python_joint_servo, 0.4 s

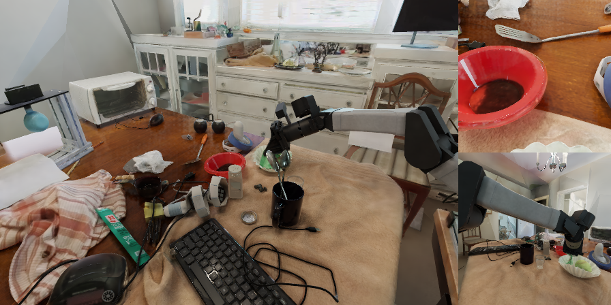R joints -22 155 138 -20 -36 -19, 648 -171 71, 83 29 -48, 30 -95 -6, 1. Camera 373 522 509, 46 -73 -51, -85 -53 0
arm.servo_j([-0.387, 2.699, 2.412, -0.344, -0.621, -0.340])
arm.gripper.move(0.001)

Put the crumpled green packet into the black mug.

arm.servo_j([-0.400, 2.505, 2.360, -0.336, -0.687, -0.289])
arm.gripper.move(0.000)
